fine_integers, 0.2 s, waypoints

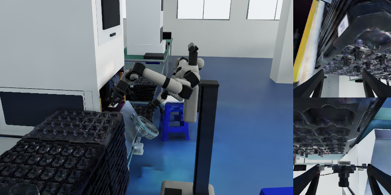R 342 -298 -107, 75 8 -66, -10 99 1, 68. L 436 493 267, 52 26 -82, -45 90 0, 55. Camera 66 1790 782, 13 -93 -34, -99 -13 0
34200,-29784,-10694,-1154,22917,640,6849,43608,49350,26730,-5821,24687,1811,5499

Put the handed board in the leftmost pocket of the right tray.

34308,-30412,-11692,-1021,22837,484,5240,44210,51063,26599,-6465,24522,2107,5556
